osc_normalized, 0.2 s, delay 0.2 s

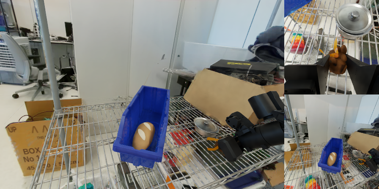R 568 15 29, 59 16 -79, 27 -96 1, 26. Camera 289 418 362, 87 -27 -40, -26 -96 9

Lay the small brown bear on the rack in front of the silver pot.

[0.000, 0.005, 0.000, -0.002, -0.004, 0.013, -0.50]
